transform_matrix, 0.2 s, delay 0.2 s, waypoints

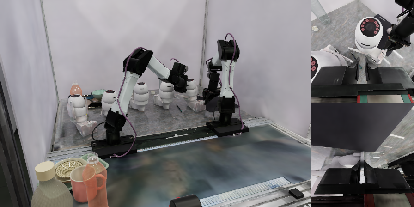R 253 -332 47, -8 17 -98, -97 -26 3, 10. L 296 -191 129, 66 -63 -41, -67 -74 6, 16. Camera -951 423 584, 88 -30 -37, -32 -95 0
right matrix: 0.247 -0.966 -0.076 0.253 -0.951 -0.257 0.173 -0.332 -0.187 0.030 -0.982 0.047; gripper: 0.010
left matrix: 0.342 -0.672 0.657 0.296 -0.236 -0.738 -0.632 -0.191 0.909 0.061 -0.411 0.129; gripper: 0.016

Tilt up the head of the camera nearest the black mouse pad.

right matrix: 0.252 -0.965 -0.074 0.254 -0.950 -0.261 0.170 -0.333 -0.184 0.028 -0.983 0.047; gripper: 0.000
left matrix: 0.048 -0.834 0.549 0.324 -0.038 -0.551 -0.834 -0.232 0.998 0.020 -0.058 0.219
